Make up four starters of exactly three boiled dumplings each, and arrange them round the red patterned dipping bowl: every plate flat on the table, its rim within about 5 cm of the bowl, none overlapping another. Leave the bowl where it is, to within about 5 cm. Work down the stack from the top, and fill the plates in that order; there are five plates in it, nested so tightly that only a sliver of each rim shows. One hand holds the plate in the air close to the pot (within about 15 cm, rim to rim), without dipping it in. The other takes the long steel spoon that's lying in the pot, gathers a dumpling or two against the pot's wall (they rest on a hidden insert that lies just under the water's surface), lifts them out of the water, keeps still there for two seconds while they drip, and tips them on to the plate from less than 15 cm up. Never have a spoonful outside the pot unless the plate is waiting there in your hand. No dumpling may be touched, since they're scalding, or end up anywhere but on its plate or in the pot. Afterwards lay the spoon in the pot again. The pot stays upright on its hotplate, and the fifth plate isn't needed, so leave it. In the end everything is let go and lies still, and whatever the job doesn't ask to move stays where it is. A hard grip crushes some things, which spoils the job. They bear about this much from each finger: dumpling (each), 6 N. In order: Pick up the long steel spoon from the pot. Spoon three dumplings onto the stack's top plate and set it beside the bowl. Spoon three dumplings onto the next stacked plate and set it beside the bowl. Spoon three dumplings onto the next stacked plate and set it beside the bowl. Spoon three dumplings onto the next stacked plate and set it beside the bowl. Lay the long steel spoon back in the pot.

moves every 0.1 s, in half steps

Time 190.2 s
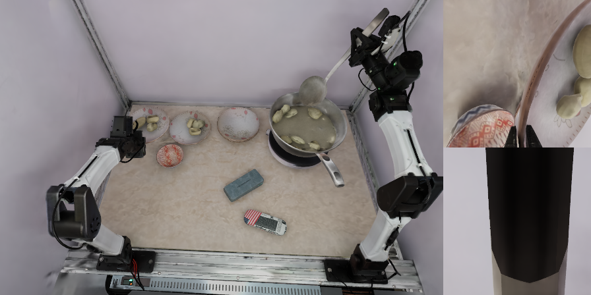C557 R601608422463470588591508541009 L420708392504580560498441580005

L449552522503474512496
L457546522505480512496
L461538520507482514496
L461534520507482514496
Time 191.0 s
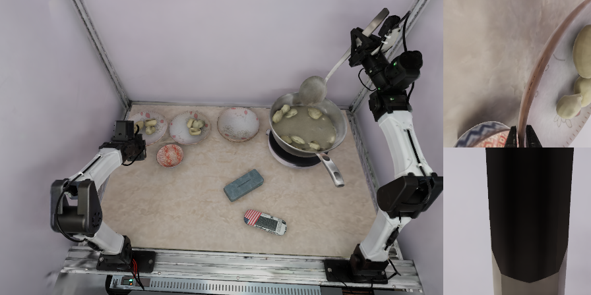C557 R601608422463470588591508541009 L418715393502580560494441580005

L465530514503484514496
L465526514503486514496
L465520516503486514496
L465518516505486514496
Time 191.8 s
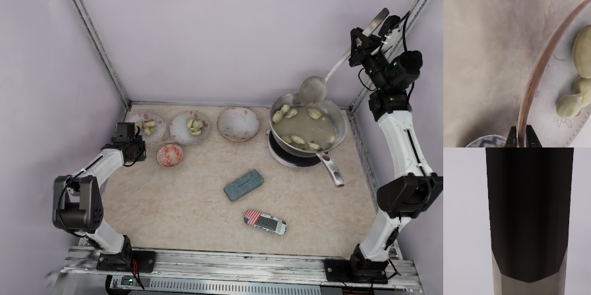C557 R601608422463470588591508541009 L416718394497580560493440580005

L480502503502492508496
L488494505502494506496
L494492504
L498496502
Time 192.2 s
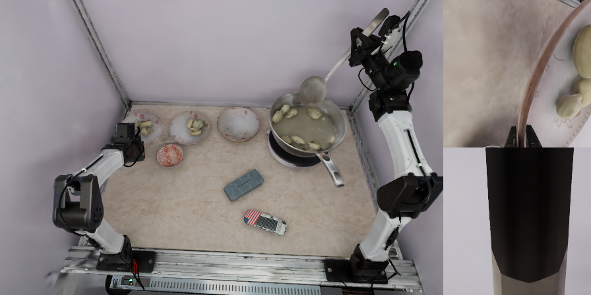C557 R601608422463470588591508541009 L413719394492579561492439579005

L502496500
L504496500
L506496500
L504498500
L504496500
hold
L502496500
hold
L500504500
L498512500502502500496
L498532500504502500496
L498550502506502500496
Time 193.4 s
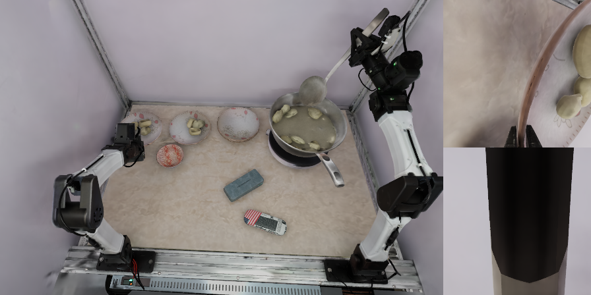C557 R601608422463470588591508541009 L413719395492578562492438578005

L498550500
L496556498
L496548498
L496542500
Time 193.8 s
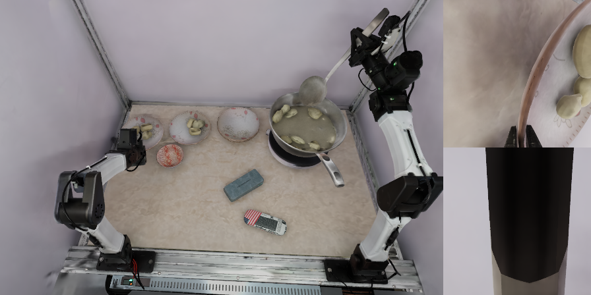C557 R601608422463470588591508541009 L413726394492579561492438578005

L496536500
L498534496502504500496
L498530496500504500496
L498530494
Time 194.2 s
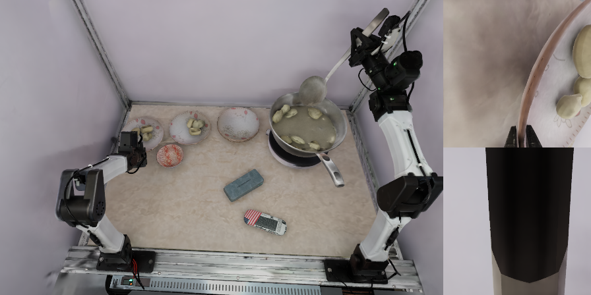C557 R601608422463470588591508541009 L412729394492578562491437578005

L500532492498504498496
L500530490
L502530490
L502530490496504500496
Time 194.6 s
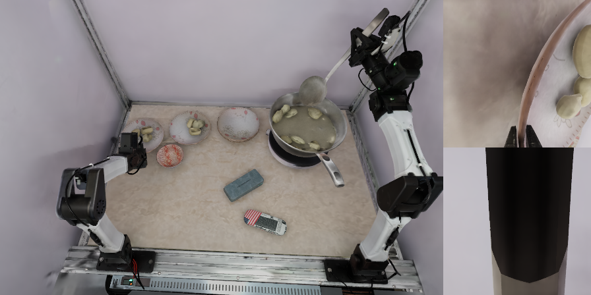C557 R601608422463470588591508541009 L412731394492578561491438578005

L502526492
L502524490
L502520490
L502518492
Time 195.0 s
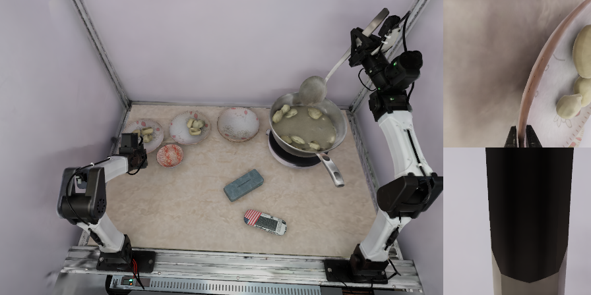C557 R601608422463470588591508541009 L412732394492579561491438578005

L502518492
L502518492
L502516492
L502512494
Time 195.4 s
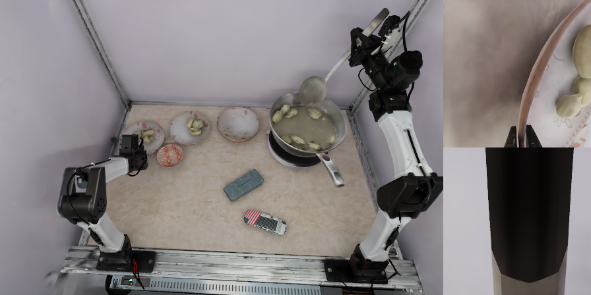C557 R601608422463470588591508541009 L412734393492579560492439579005

L502506498
hold
hold
hold
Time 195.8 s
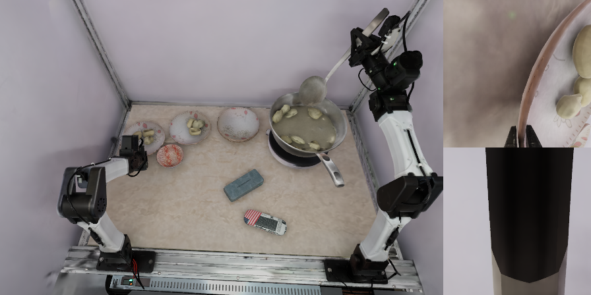C557 R601608422463470588591508541009 L413734393493579561493439579005

hold
hold
hold
L500500498500500500523
L500500498500500500523
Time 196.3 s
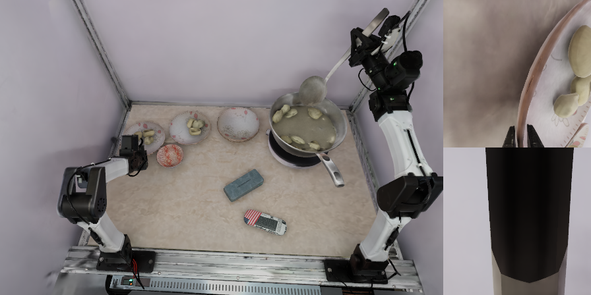C557 R601608422463470588591508541009 L413733394493578563493437577017

L500502496498500498519
L499512484490500498500
L499516480488500499500
L499516480488500499500
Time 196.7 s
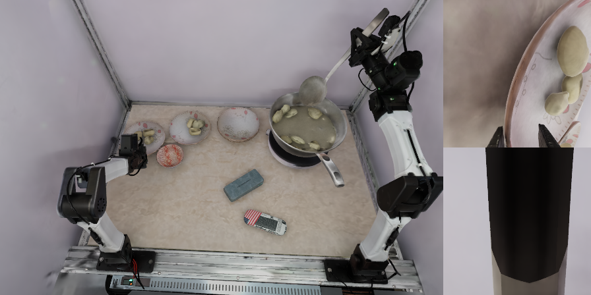C557 R601608422463471588591508541009 L412732395493576564492435576027

L501514482490500500500
L501514484490500500500
L503508484490500500500
L503504484492500500500
